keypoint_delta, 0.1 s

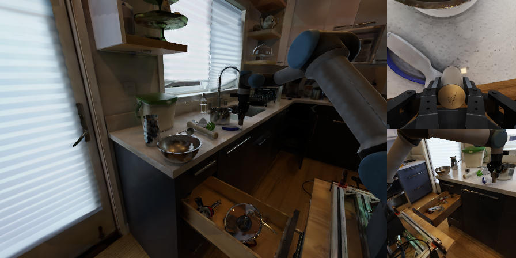R 338 282 1054, 0 100 0, 78 0 62, 30. Camera 367, 0 34 94, 100 -1 0

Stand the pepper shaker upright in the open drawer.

R499498496525500519477500481
